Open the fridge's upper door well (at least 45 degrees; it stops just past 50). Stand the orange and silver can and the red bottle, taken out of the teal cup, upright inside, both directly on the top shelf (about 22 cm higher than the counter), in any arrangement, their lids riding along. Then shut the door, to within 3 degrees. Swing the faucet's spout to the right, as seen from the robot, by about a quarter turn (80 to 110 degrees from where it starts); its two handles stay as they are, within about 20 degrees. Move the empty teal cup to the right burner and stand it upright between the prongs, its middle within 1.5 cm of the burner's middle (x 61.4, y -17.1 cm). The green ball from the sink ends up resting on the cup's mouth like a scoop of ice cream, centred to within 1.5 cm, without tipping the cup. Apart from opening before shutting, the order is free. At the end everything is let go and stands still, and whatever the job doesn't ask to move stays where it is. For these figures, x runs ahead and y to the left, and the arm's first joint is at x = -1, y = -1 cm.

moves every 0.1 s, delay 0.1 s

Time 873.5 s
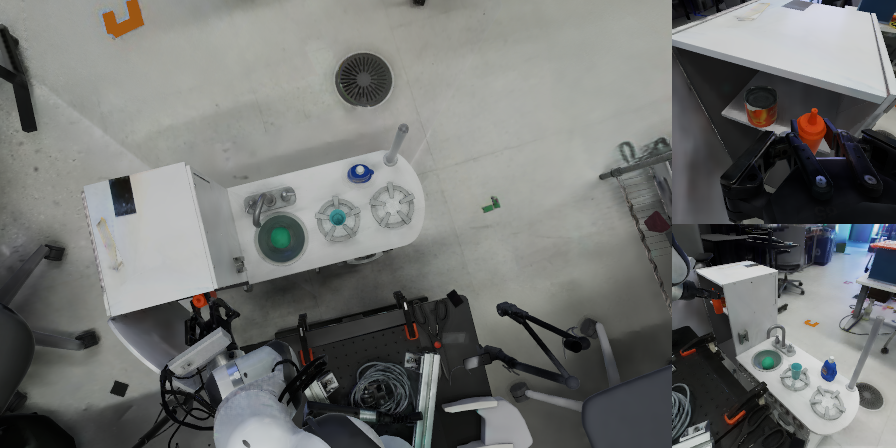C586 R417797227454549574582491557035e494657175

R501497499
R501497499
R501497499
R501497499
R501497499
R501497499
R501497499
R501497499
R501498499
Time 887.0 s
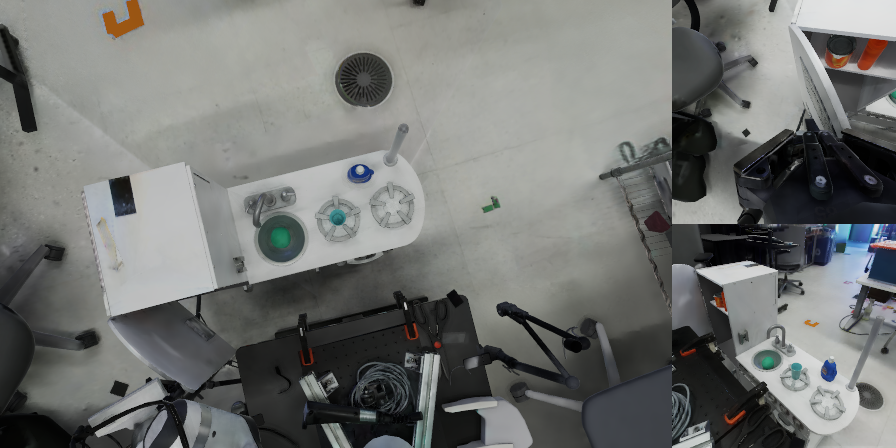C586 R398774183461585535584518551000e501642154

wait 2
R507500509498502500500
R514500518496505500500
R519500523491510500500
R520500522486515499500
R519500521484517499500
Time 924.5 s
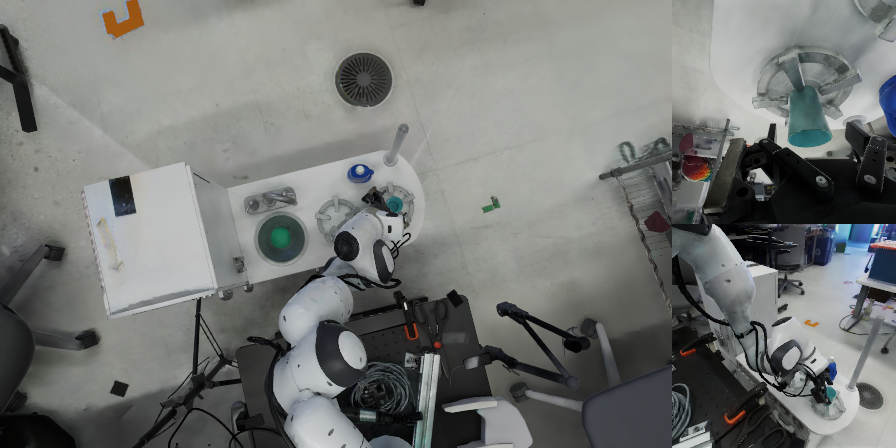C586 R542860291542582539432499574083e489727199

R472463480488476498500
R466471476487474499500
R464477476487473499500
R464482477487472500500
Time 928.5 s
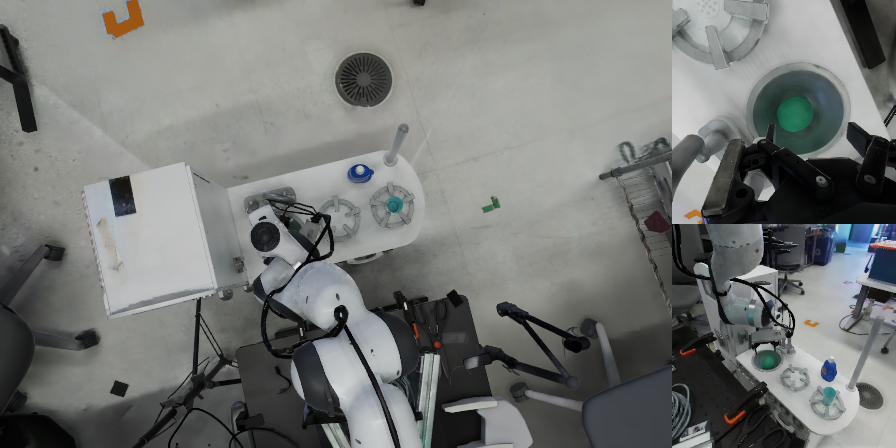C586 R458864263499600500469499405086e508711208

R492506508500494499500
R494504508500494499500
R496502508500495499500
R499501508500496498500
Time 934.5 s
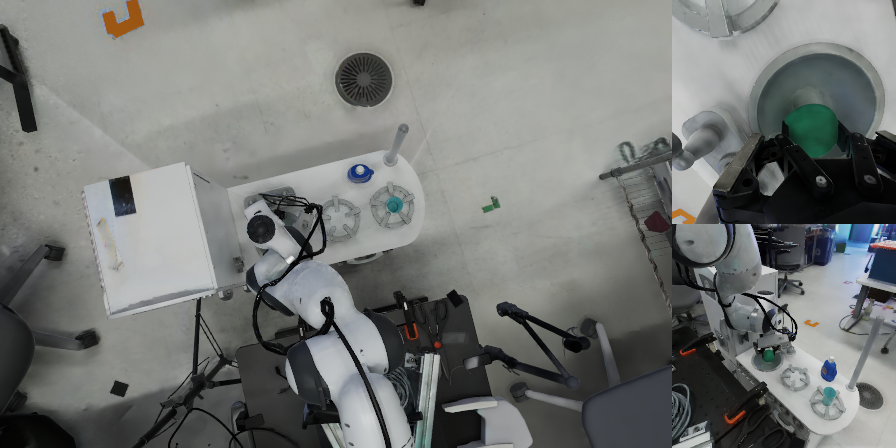C586 R455873268499600500477500403055e505723206

R550438489
R559438492
R567439496
R551452494
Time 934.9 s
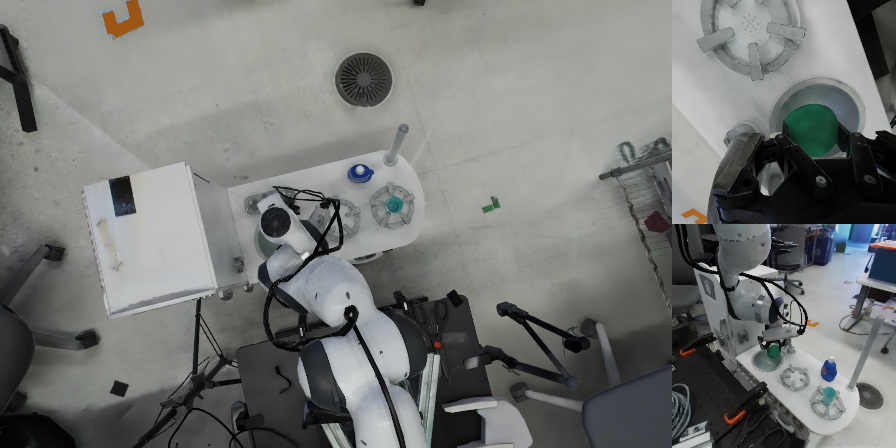C586 R468858271500600499474499403055e512707208

R550454494
R542461493
R541464495
R541466498
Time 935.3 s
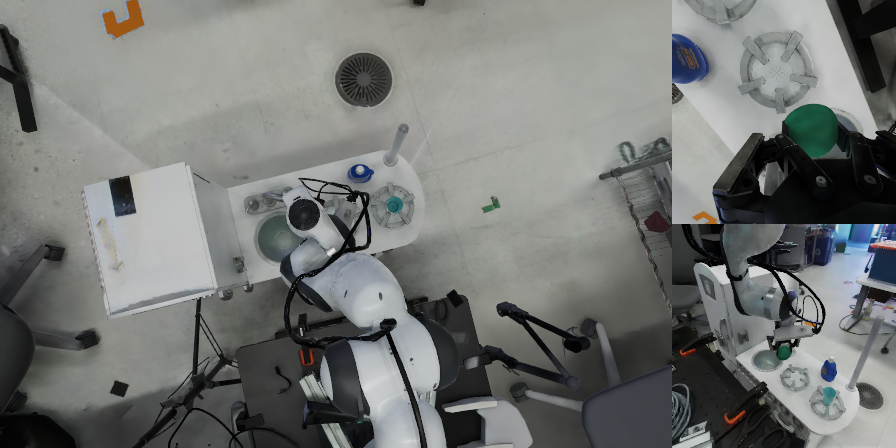C586 R485848273501600499473499404055e522696208

R531472496
R531475497
R532477498
R537478501
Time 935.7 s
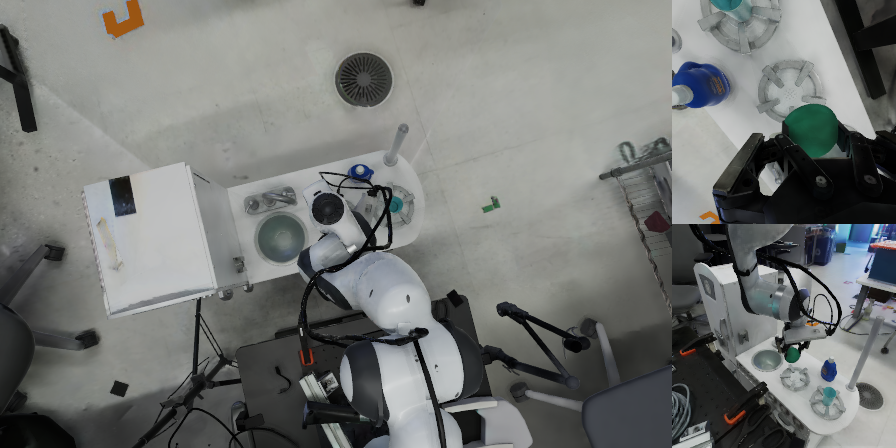C586 R497843276501600499474500404055e529691208

R530480499
R533483500
R534485501
R538487503
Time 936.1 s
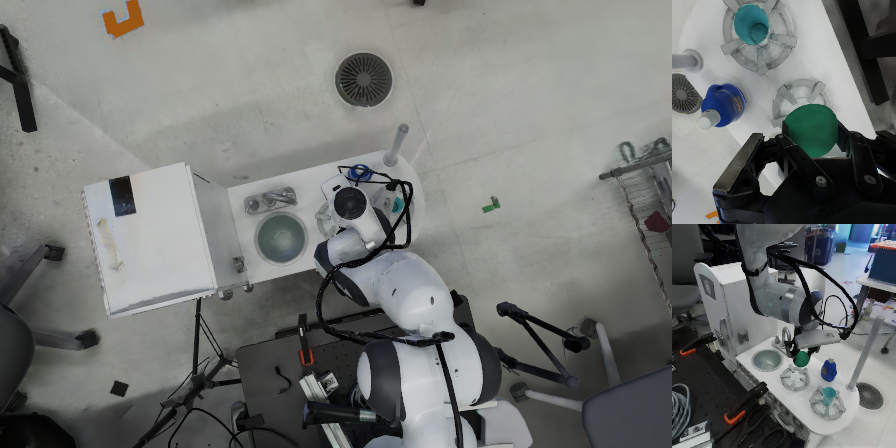C586 R508841280500600500474500403055e536690207

R530487502
R531490506
R532493509
R536496512
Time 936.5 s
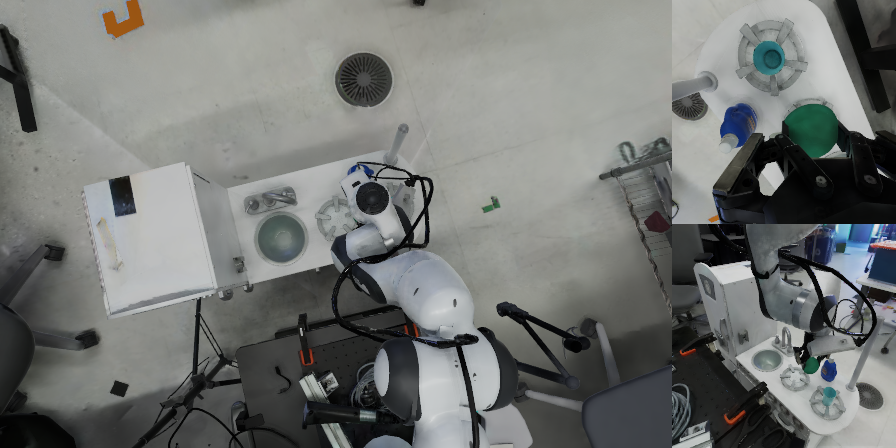C586 R519840282501600500474500403055e542690206

R526498509
R527503510
R527507511
R527508512
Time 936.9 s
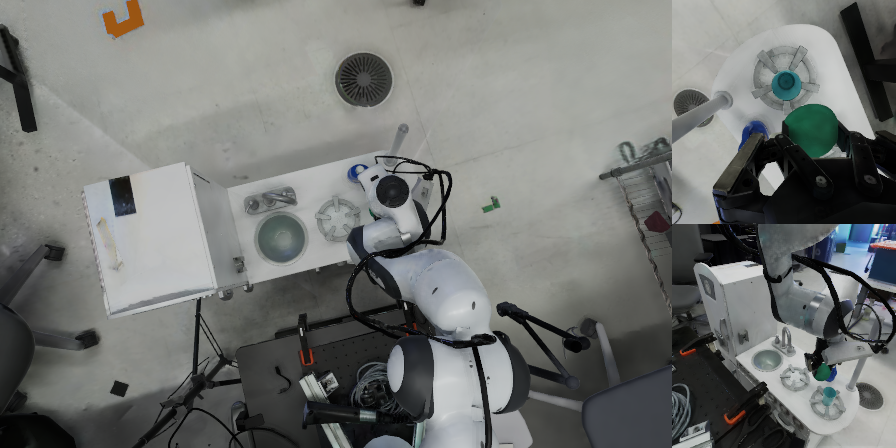C586 R531840285502600500475500403055e546692206

R525512512
R520514510
R514515509
R508513507
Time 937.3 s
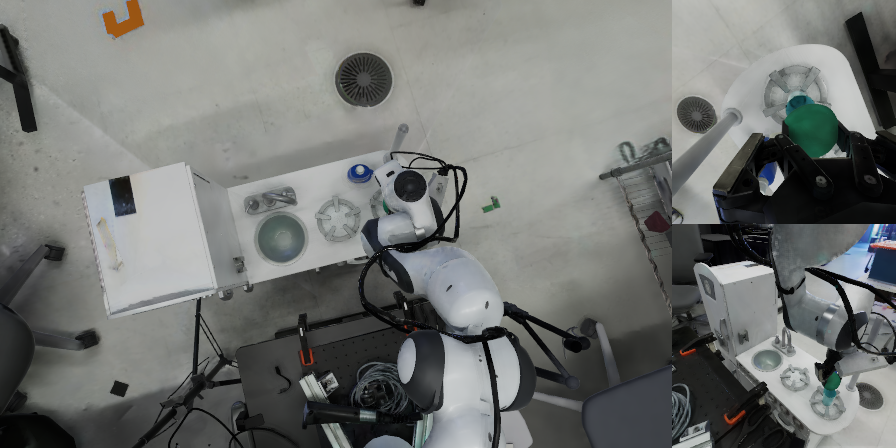C586 R541845289502600500475500403055e551698206

R502512505
R498510503
R496509501
R495507500
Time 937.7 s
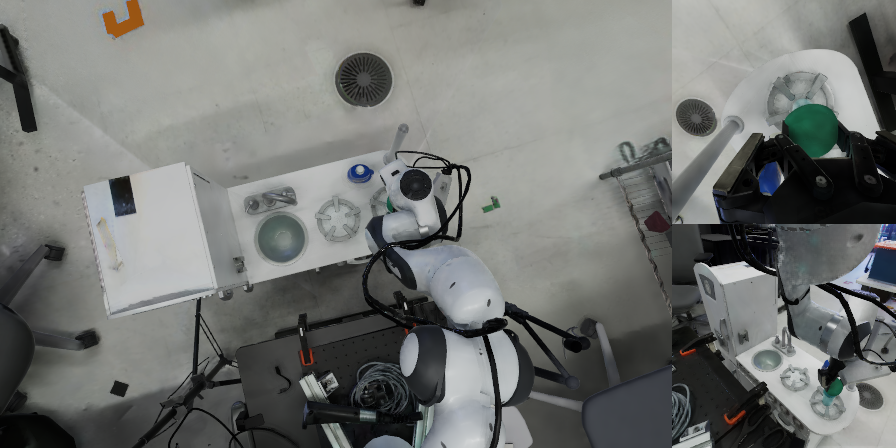C586 R543849290501600500475500403055e552702207

R495507500e497506502
R495506500
R496506501
R497503502
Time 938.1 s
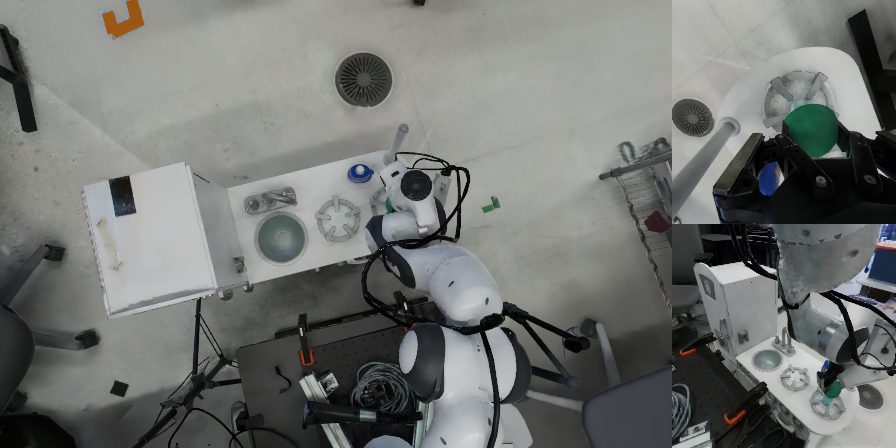C586 R542852289500600499475499403055e552704207

R498501502
R498499502
R498499501
R498498501
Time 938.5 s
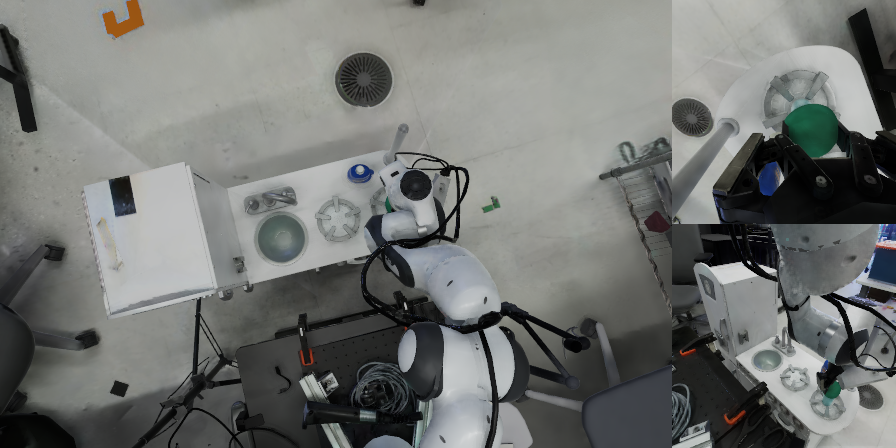C586 R542853289500600499475499403055e551705208

R498498501
R499498501
hold
hold
hold
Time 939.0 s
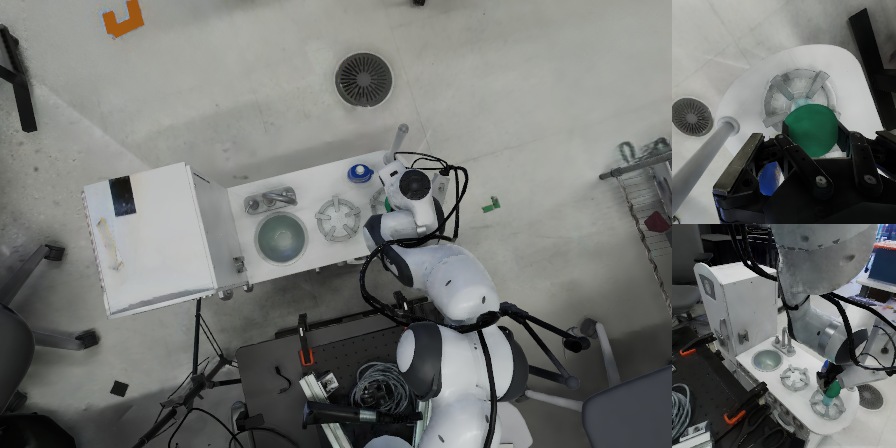C586 R542853289500600499475499403055e551706208

hold
R500499500500500500533
R500499500500500500533
R500499500500500500533
R500499500500500500525
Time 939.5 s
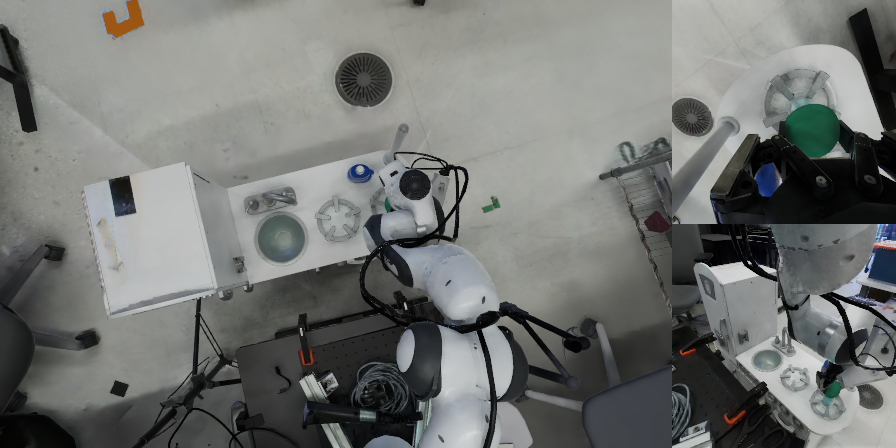C586 R542853289500600499475499403067e551706208

R500499500500500500516
R500499500500500500507
hold
hold
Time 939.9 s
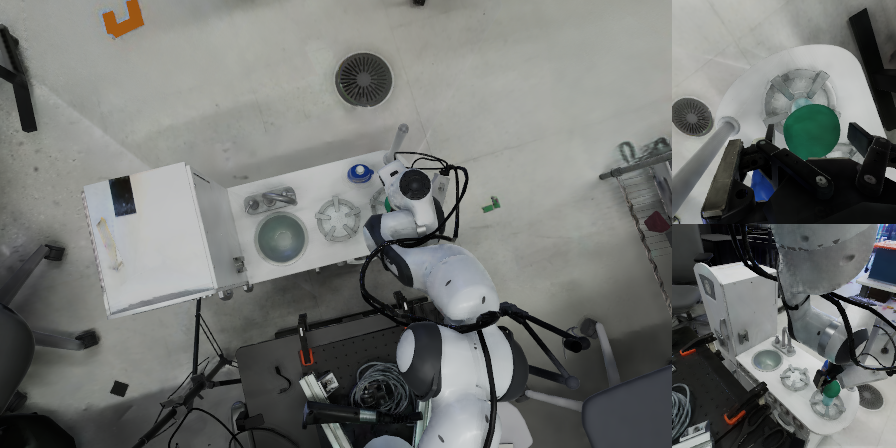C586 R542853290500600499475499403087e551705208

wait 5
R500484498
R500469497
R501448491
R501431482
R501432473
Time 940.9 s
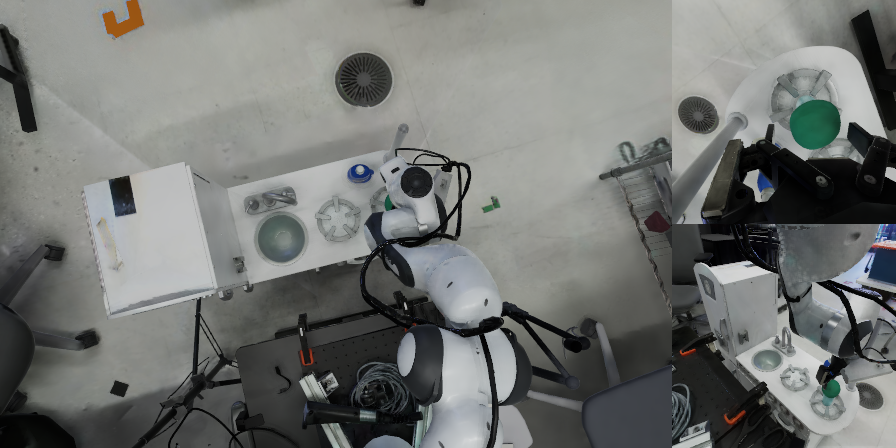C586 R542845292501600501476501403087e551700207

R502438466
R501459467497501501500
R499477471497501501500
R496491478497501502500
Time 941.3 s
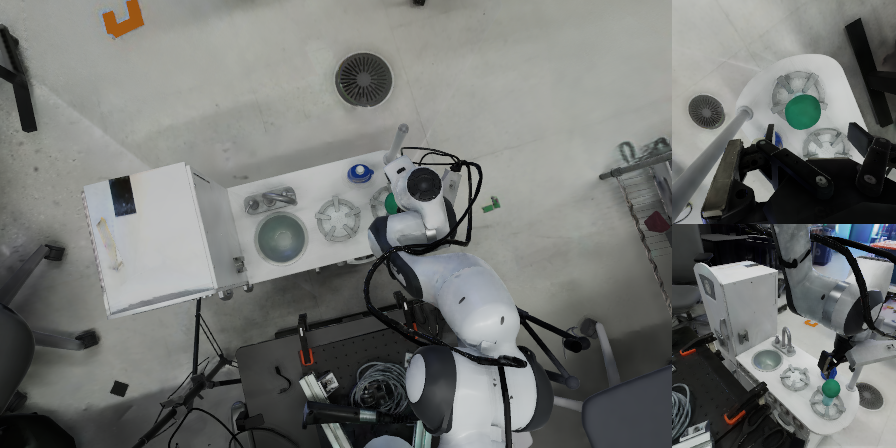C586 R544829288501600502476502403087e552685202

R494498484497501502500
R495500489498501502500
R495499492
R497498494
